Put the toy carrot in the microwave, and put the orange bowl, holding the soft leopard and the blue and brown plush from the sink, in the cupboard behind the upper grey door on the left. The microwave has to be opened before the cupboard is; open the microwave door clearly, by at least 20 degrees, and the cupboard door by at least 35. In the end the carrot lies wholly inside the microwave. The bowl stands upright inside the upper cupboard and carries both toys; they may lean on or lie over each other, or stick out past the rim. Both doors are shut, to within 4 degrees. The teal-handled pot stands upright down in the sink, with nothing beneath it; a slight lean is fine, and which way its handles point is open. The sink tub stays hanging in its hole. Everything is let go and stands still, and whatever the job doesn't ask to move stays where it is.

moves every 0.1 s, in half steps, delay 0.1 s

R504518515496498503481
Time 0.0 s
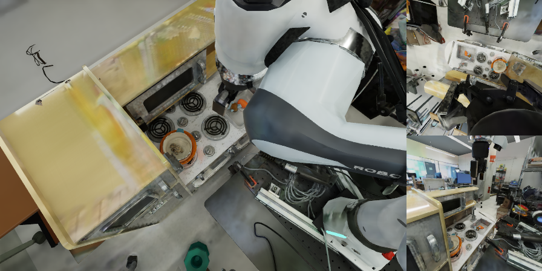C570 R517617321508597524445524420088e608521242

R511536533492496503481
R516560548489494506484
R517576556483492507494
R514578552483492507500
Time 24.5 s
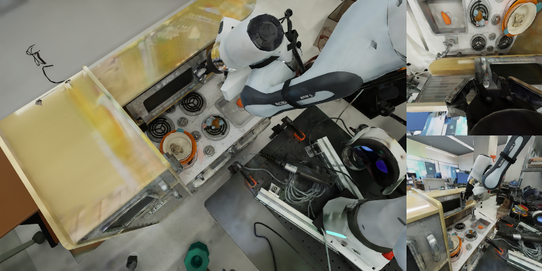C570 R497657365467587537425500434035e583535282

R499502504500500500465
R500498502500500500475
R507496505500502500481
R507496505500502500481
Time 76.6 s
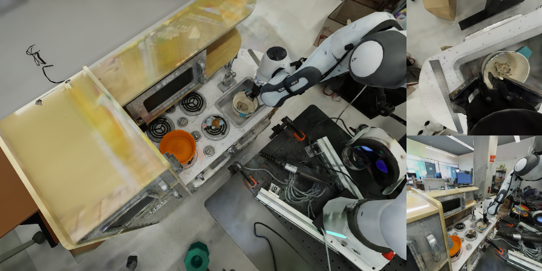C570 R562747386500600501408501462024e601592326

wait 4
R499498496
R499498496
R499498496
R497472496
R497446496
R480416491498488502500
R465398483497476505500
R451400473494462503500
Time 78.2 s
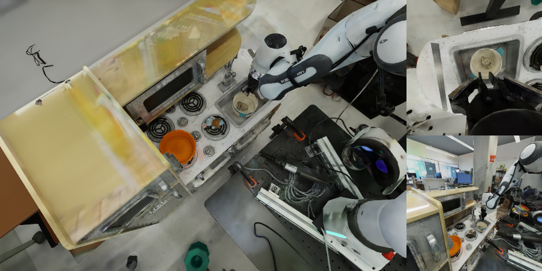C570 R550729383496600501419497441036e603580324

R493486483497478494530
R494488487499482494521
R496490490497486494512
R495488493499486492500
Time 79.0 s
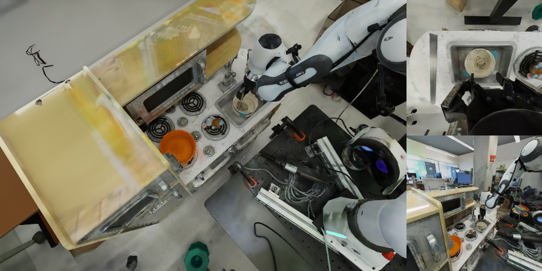C570 R547727381497600501429498430067e602578323

R504492499499496494500
R504494499497498494500
R504494499497498494500
R502494500
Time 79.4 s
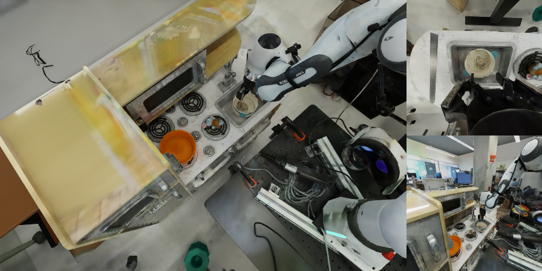C570 R547727380498600500430499429067e602577323

R500494500
hold
hold
hold
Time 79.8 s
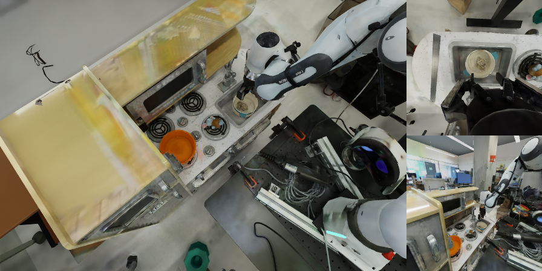C570 R547725380500600500430500428067e601576323

hold
hold
hold
hold
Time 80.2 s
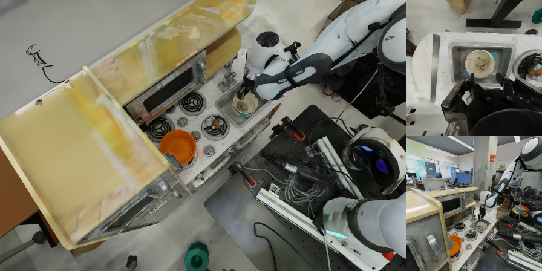C570 R547726380500600499430500429067e601576323

hold
hold
R500528502500502500495
R502554500500506500495
R504584499502508500500
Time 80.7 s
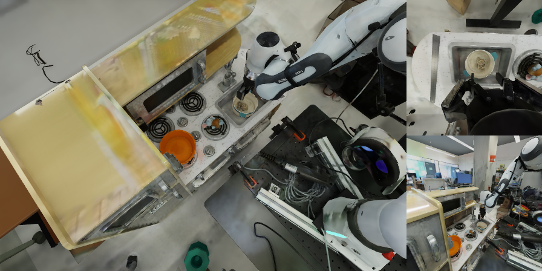C570 R547726380500600499430499429064e601577323

R501604504502512502500
R493592509505512503500
R490594512505512503500
R490596516505510503500
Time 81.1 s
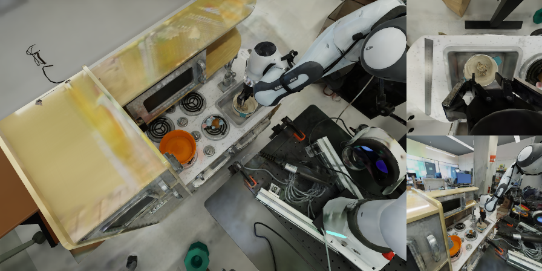C570 R549738377502600497427499431061e598585325

R489590518507508503500
R489584518507506505500
R488572516507506505500
R488560516507506505500
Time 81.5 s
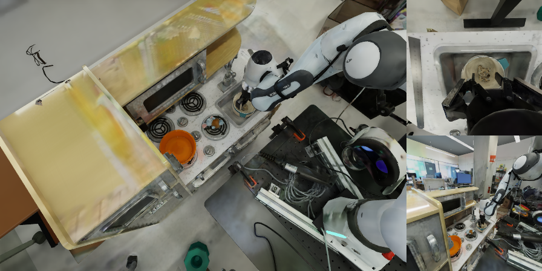C570 R549749378502600497426499432061e596594326

R490542516507506503500
R490530516505504503500
R490520514505504503500
R492516511505504503500
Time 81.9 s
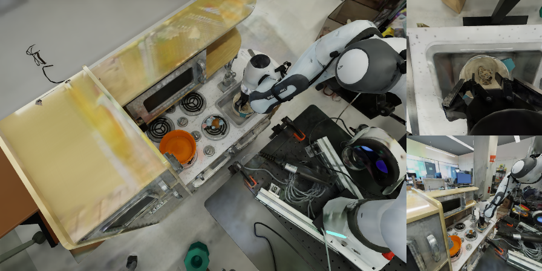C570 R549752379501600498426500433061e595598326

R493514507505504503500
R493516505505504503500
R493514505505504503460
R497512505502502502460
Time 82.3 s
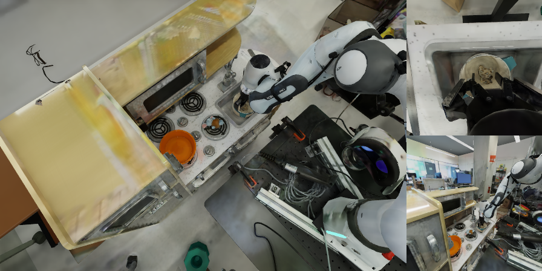C570 R548753379500600499425499433059e595599326

R499506504502502502460
R501502504502500500460
R500498502502500500461
R502498500500500500464
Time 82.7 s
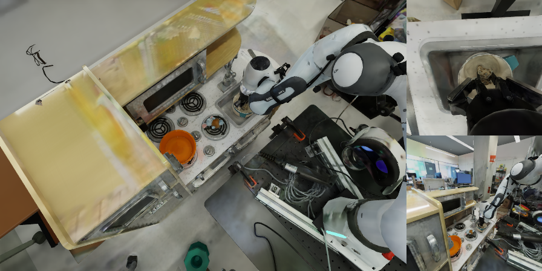C570 R548754380500600500425500434035e595600326

R502498500500500500465
R502498500500500500465
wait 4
R502472500
R502444500
R502412498
R503386491
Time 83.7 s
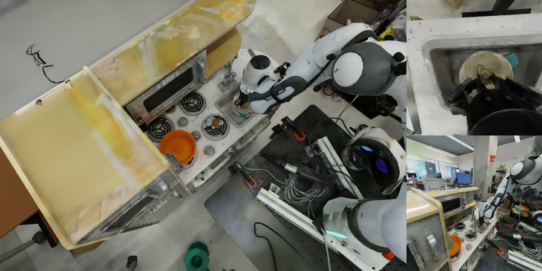C570 R547751382500600501425501434034e595597326

R505370483
R508364474494498499490
R513382468491500497490
R516400463491500495490
